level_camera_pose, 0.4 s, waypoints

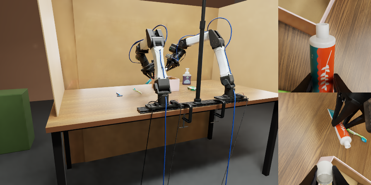R 218 145 1407, -63 74 -21, -65 -37 66, 18. L 101 209 1382, 45 87 20, 60 -12 -79, 25. Camera 337, 0 23 97, 100 0 0
R554536602437574479435463566018 L525552596545587520560488421025

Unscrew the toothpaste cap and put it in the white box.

R558542614451587491444477580000 L523555601532593515583480448000
